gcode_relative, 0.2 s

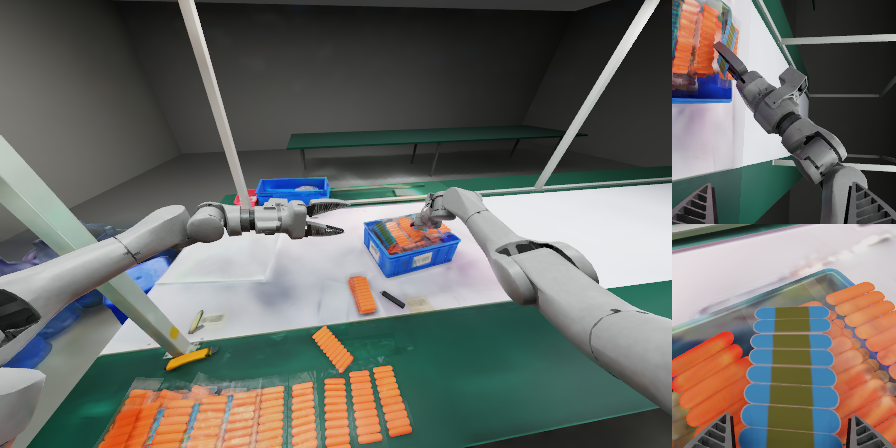R 833 -359 192, 68 -16 -71, -23 -97 0, 69. L 536 21 426, 34 -92 -19, 8 -18 98, 81. Base. Camera 54 24 733, 83 3 -56, 2 -100 -2

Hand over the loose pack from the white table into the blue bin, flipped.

T1 G91 G1 X0.4 Y-1.2 Z-9.0 A0.0 B0.0 C0.0 S56.5
T2 G91 G1 X0.0 Y0.0 Z0.0 A0.0 B0.0 C0.0 S82.0
